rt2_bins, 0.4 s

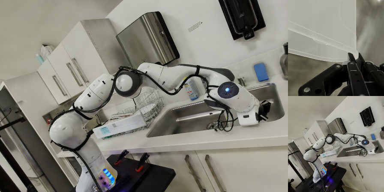R 604 -570 75, 66 -3 -75, 53 -69 49, 9. Camera -199 -807 555, 63 75 -17, 63 -63 -46

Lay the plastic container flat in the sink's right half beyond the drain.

0 127 129 130 127 129 128 124
